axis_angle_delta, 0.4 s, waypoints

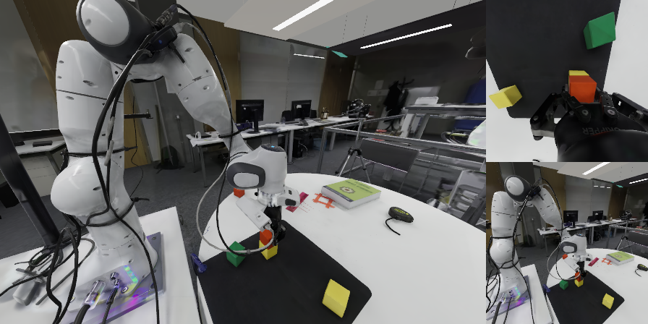R 443 -157 74, 0 0 -100, -6 100 0, 56. Camera 174 -492 540, 42 83 -37, 88 -46 -3

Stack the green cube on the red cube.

position: -0.9 0.4 5.3; rotation: 0.04 0.03 1.00 1.4; gripper: 8.7
